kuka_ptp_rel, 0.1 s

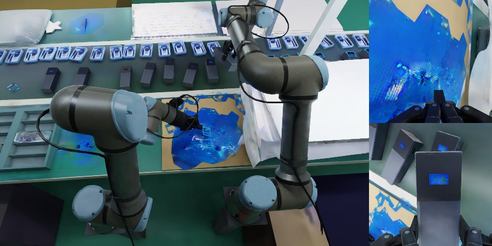R joints -89 -134 -54 -98 111 -24, 717 -308 148, -23 35 -91, 33 -85 -42, 56. L joints -103 -111 -135 -11 42 -18, 364 -131 48, 0 -77 -64, 0 -64 77, 2. Camera -188 -28 1010, 52 -3 -86, -6 -100 0

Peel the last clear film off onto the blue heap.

R: PTP_REL {A1 0.62, A2 0.06, A3 -2.94, A4 5.23, A5 -3.68, A6 4.93}
R: GRIP(16.3)
L: GRIP(0.4)
